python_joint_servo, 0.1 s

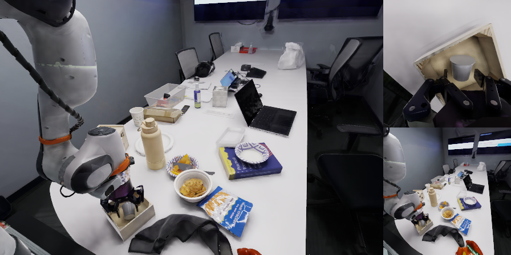R joints 0 31 0 -163 2 193 132, 299 -6 39, -3 0 -100, 70 -71 -2, 60. Camera 27 -415 645, 76 38 -53, 42 -91 -5
arm.servo_j([-0.008, 0.549, -0.006, -2.844, 0.028, 3.372, 2.308])
arm.gripper.move(0.060)

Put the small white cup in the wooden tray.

arm.servo_j([0.038, 0.213, -0.047, -2.957, 0.029, 3.152, 2.308])
